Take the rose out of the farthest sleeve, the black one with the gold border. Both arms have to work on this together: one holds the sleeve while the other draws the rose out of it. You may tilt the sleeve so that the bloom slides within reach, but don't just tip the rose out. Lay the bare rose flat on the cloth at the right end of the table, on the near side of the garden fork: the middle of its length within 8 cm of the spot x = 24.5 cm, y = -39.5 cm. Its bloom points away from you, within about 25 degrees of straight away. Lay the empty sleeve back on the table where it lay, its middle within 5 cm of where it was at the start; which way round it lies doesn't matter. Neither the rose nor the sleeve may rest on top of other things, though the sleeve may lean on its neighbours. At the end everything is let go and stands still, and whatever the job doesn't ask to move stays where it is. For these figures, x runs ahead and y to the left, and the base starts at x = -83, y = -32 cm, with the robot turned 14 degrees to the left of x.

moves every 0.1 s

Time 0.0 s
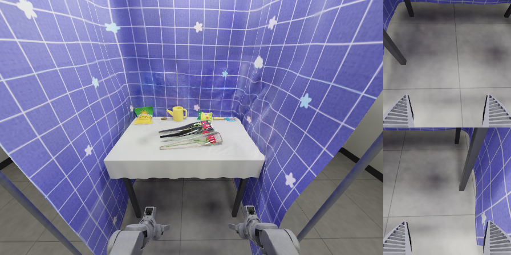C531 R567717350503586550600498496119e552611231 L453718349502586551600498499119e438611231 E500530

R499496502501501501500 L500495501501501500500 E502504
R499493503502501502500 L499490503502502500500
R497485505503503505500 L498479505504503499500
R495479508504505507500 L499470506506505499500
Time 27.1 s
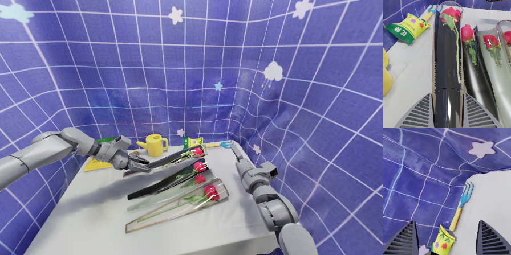C531 R555621389496524597536591479096e547609222 L445637383566569529540501408048e383553275 E500530

L519473517503504502490
L515484512502504501490
L513490509501503501490
L511490511501503501490
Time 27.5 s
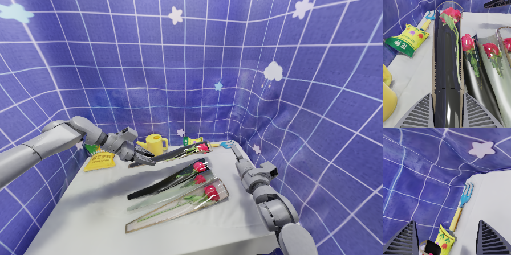C531 R555621389496524597536591479096e547609222 L451630388565570528535505407048e385553280 E500530

L511490510501503502490
L512489511501503501490e505491514
L513490510501503501490e505490514
L508486511
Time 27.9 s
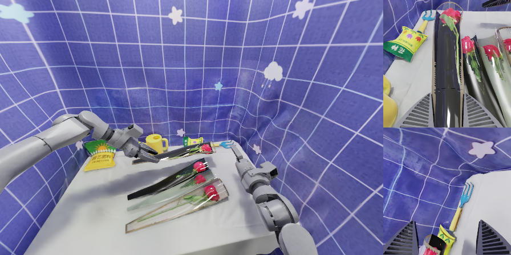C531 R555621389496524597536591479096e547609222 L456628391564572526531506405048e388551286 E500530

L509488509502502501490
L510493509501503502490
L512491510501503501490
L512491510501503501490
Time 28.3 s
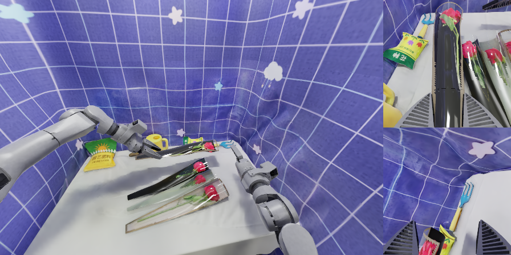C531 R555621389496524597536591479096e547609222 L459625395563573525528508404048e390550290 E500530

L512492509501503502490e506488513
L512491510501503502490e506486514
L511483514503502501490
L511487510502502500490
